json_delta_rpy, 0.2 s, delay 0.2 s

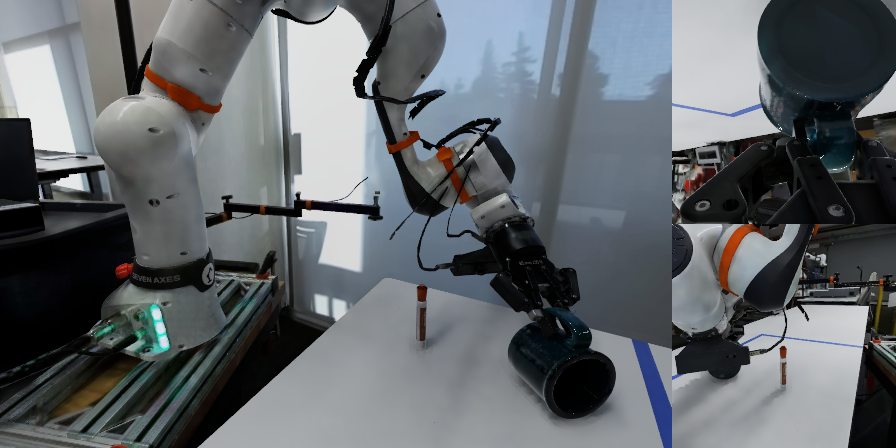R 599 -5 109, 26 -78 -56, 95 32 0, 31. Camera 357 -493 399, -16 94 -30, 99 17 0

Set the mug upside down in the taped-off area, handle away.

{"arm": {"position": {"x": -0.2, "y": -0.1, "z": 14.3}, "rotation": {"roll": 0.2, "pitch": 0.0, "yaw": 0.2}, "grip": 0.00}}
